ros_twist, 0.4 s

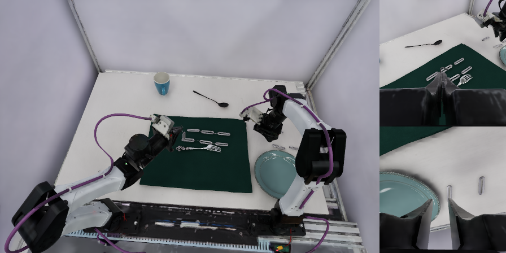R 340 -314 91, 9 12 -99, 93 -37 4, 27. L 288 64 220, 77 -64 -2, -64 -77 0, 1. Camera -162 28 930, 55 0 -84, 1 -100 1

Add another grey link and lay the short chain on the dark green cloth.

right_twist: {linear: {x: 0.014, y: -0.053, z: -0.058}, angular: {x: -0.13, y: 0.09, z: 0.04}}
right_gripper: {position: 0.033}
left_twist: {linear: {x: 0.000, y: 0.000, z: 0.000}, angular: {x: 0.00, y: 0.00, z: 0.00}}
left_gripper: {position: 0.000}
